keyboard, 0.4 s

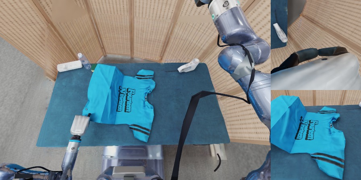R 232 245 476, 13 77 63, -25 -59 77, 0, tips 16 100 107, 1 106 146, -5 80 82, -21 79 76, -36 78 70. L -300 726 79, 5 93 37, 12 -37 92, 7, tips -12 98 115, 6 108 146, 12 75 84, 26 81 77, 40 82 66. Camera 859, 1 93 37, 100 -1 0

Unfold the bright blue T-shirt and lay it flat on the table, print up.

L> a17 f44 s14 k7 e1 x7
